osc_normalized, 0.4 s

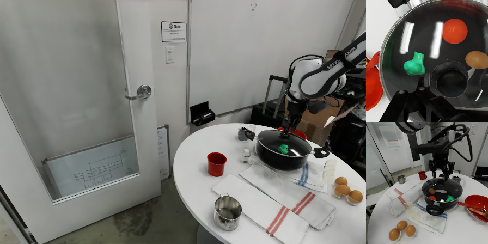R 628 -143 171, -6 -1 -100, 0 100 -1, 66. Camera 329 717 612, 72 -52 -46, -58 -81 1

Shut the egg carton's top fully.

[-0.502, 0.080, -0.078, -0.021, 0.346, 0.133, 0.03]
